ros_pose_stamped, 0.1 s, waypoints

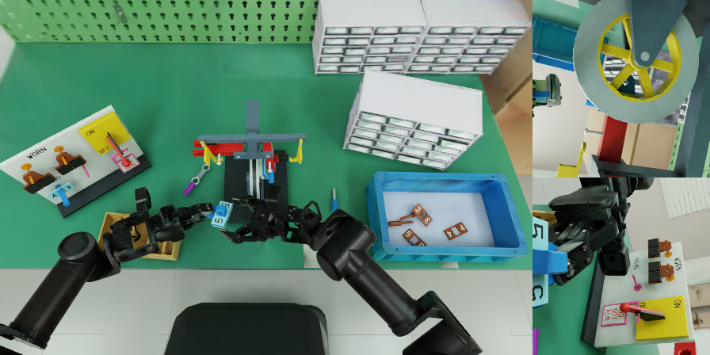R 410 86 180, 20 95 -25, 95 -25 -20, 84. L 423 133 182, 40 -91 -5, 20 4 98, 5. Camera 138 -19 990, 43 1 -90, 2 -100 0
right_pose: {position: {x: 0.4104, y: 0.0858, z: 0.1798}, orientation: {x: -0.663, y: -0.433, z: -0.431, w: 0.432}}
right_gripper: {position: 0.0843}
left_pose: {position: {x: 0.4235, y: 0.1327, z: 0.1824}, orientation: {x: 0.690, y: 0.218, z: 0.075, w: 0.686}}
left_gripper: {position: 0.0051}

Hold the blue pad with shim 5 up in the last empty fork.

right_pose: {position: {x: 0.4103, y: 0.0855, z: 0.1794}, orientation: {x: -0.664, y: -0.433, z: -0.430, w: 0.432}}
right_gripper: {position: 0.0905}
left_pose: {position: {x: 0.4234, y: 0.1334, z: 0.1820}, orientation: {x: 0.689, y: 0.218, z: 0.075, w: 0.687}}
left_gripper: {position: 0.0000}
